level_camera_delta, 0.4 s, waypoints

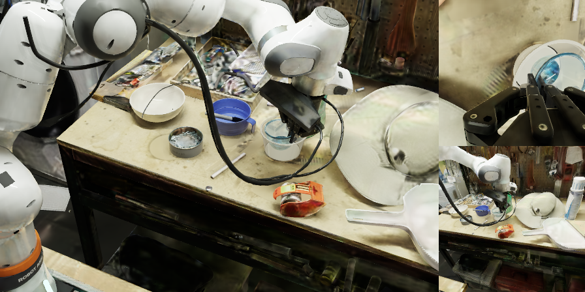R 173 880 1085, -13 98 12, -68 -18 71, 6. Camera 939, 0 64 77, 100 0 0

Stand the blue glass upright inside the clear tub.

R502509500501500498494
